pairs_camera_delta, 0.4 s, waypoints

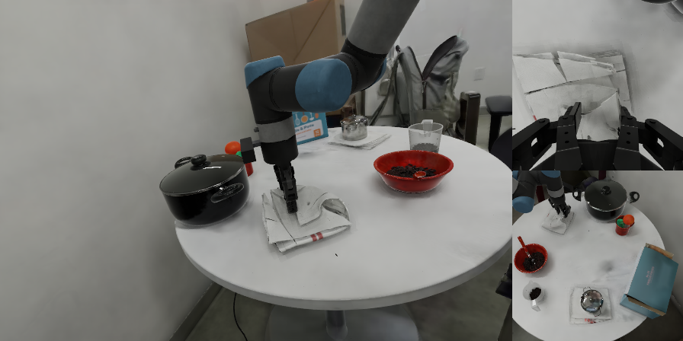R 77 69 574, 22 89 39, -7 -39 92, 39. Camera 361, -22 -89 -40

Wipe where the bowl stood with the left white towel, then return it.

position x=+4 y=-12 z=+24 grip=+1
